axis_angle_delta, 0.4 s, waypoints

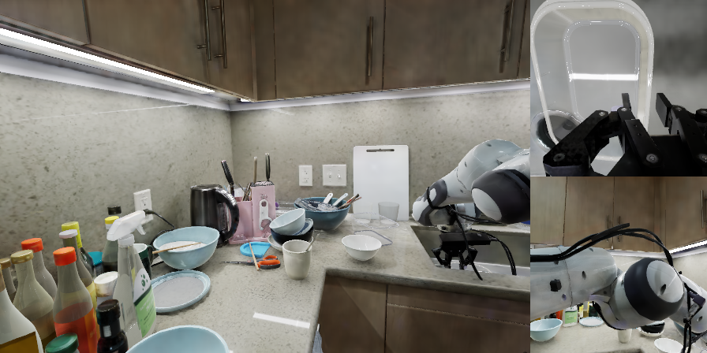R 472 -611 62, -10 -10 -99, 81 56 -14, 35. Camera 172 470 585, 79 -59 -16, -60 -80 -4

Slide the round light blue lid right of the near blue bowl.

position: 0.1 2.3 12.4; rotation: 0.71 0.28 0.65 1.5; gripper: 3.4
